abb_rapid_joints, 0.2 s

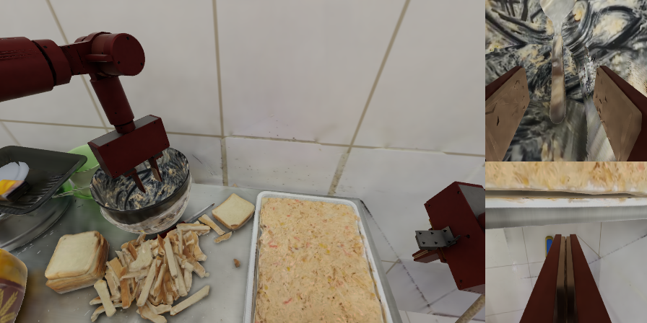R joints 72 74 -63 -102 138 41 -41, 478 -338 158, 17 7 -98, 98 -14 16, 0. L joints -51 88 47 -46 -149 85 -80, 657 221 168, -10 -10 -99, 80 -61 -1, 38. Base. Camera 271 -2 570, 75 0 -66, 0 -100 0
T_ROB_R: MoveAbsJ [72.3,74.5,-62.8,-102.2,137.5,41.1,-40.5], vmax, fine, tool0;
T_ROB_R: g_MoveTo 0.0;
T_ROB_L: MoveAbsJ [-50.8,88.4,46.7,-45.9,-149.4,84.6,-80.4], vmax, fine, tool0;
T_ROB_L: g_MoveTo 38.0;
Set_base [0.0,0.0,0.0];

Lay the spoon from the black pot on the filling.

T_ROB_L: MoveAbsJ [-46.7,86.8,44.2,-48.0,-146.3,81.7,-81.1], vmax, fine, tool0;
T_ROB_L: g_MoveTo 36.8;
